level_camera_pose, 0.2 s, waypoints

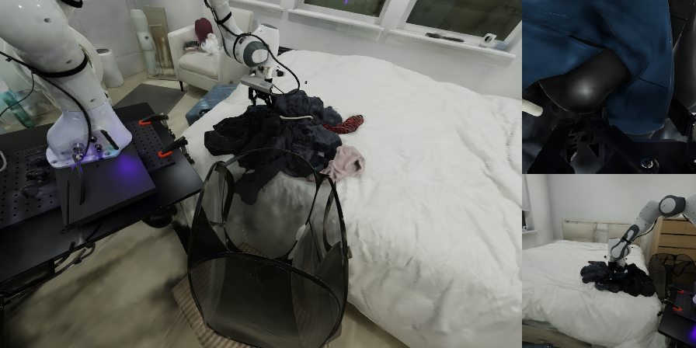R 46 516 897, 0 100 -1, -87 0 50, 74. Camera 638, 7 74 67, 100 -9 0
R512629474500600499413500550074

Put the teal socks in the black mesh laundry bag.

R512629474500600500413500550032
